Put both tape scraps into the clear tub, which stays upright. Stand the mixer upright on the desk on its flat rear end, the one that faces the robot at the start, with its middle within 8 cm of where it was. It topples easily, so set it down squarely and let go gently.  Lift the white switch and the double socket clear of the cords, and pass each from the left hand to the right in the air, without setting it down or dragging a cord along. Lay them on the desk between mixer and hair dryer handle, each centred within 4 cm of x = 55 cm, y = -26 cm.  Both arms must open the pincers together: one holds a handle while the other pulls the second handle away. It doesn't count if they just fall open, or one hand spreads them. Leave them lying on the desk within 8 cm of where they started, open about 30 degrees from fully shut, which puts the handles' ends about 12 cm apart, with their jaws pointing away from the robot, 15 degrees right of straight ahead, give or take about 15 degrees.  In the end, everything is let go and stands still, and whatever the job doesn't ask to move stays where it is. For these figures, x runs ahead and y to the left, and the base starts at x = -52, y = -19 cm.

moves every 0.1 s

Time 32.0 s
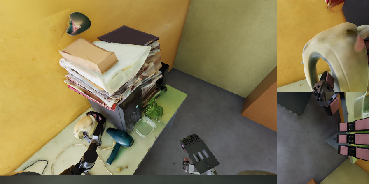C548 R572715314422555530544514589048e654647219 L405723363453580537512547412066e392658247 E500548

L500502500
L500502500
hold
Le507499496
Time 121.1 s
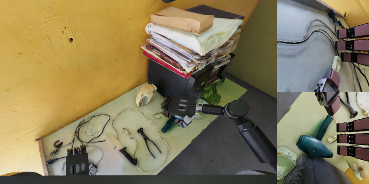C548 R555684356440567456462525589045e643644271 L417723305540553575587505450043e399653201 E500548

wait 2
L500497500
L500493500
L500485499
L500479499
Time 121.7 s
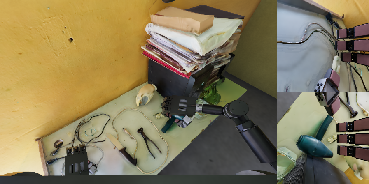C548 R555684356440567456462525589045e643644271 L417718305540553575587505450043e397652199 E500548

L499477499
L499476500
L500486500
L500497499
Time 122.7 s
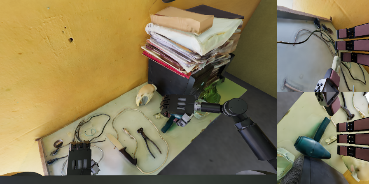C548 R552680355441565452460528587045e642643274 L424708307542559569578515439043e393650194 E500548

R484486500496497501500 L530489510499515513500
R485486499496497501500 L530489510499516514500
R485486499496498501500 L529489510499516514500
R485486500495498501500 L529489510499515513500
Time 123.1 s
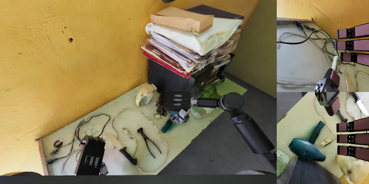C548 R546675355442561446457533584045e638641280 L435704311543569558559527424043e390651195 E500548

R485486499495497500500 L530489510499515513500
R484486499496497500500 L530489510499515514500
R484486500496498501500 L529489510500515514500
R484486500496498501500 L529489510499516513500
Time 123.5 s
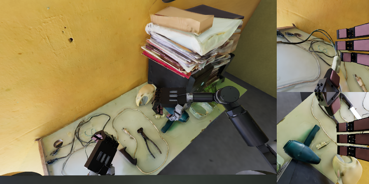C548 R540669354443556440454539580045e634638286 L449699315540579547533535413043e389651196 E500548

R485486499496497501500 L529489510499516514500
R485486499495497501500 L529488510499515514500
R484486499495498501500 L530489510499515513500
R484486499496498501500 L529489511499515513500
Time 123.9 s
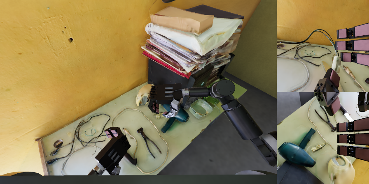C548 R532662353445550433450544574045e629634292 L464694320531589535499537407043e393652199 E500548

R485486499496497501500 L529488511499515514500
R485486499496497501500 L529488511499515513500
R484486499495497501500 L529488511499515513500
R484486499495497501500 L530487512500515514500
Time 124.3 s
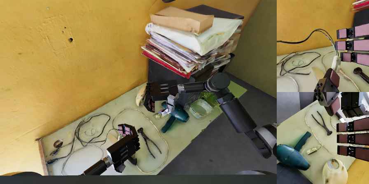C548 R526657352448544427446549569045e623630298 L476690324518595527470531410043e402653206 E500548

R484485499496498501500 L530487512500515514500
R484486499496498500500e479493509 L530487512499515514500
R485486499495497500500e477492509 L530487512499515514500
R483487498495497501500 L531486512500515513500
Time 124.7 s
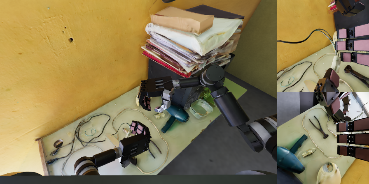C548 R520651352450539423444553564045e616627301 L488686328505597522447522418043e409655219 E500548

R482489497496498501500 L531486512500516513500
R478500492497499501500 L531486512500516514500
R475510488498499501500 L531487512500515514500
R471520483 L518491508500508507500
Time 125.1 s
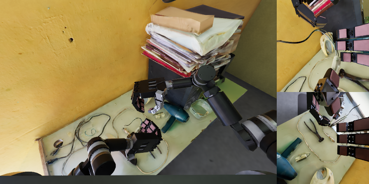C548 R510652348451535420442555560045e608626301 L502681333489597522426507434043e417653241 E500548

R468527480e474515483 L505496504
R467531478500499500491e472516481 Le491502510
R465530477499500500491 Le489502511
R480517486
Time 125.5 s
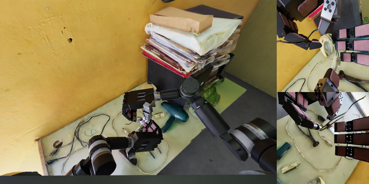C548 R497663340451535420442555560036e599632295 L502680333489597522425507434043e415653245 E500548

R495505495
hold
hold
hold
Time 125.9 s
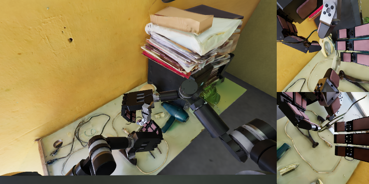C548 R496664339451535420442555560035e598632294 L502680333489597522425506434043e416653245 E500548

hold
hold
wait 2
R502512497
R504524495
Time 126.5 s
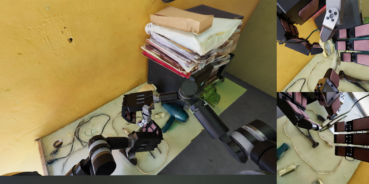C548 R497667338451535420442555560035e599633293 L502680333489597522425506434043e415653245 E500548

R505528494
R505527494
R502524494
R499521494
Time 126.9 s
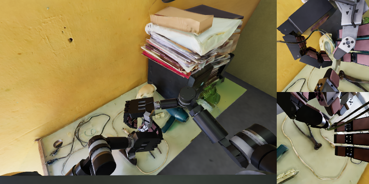C548 R498678336451535420442555560035e599636290 L502680333489597522425506434043e415653245 E500548

R498516496
R498513497
R499508498
R500502499
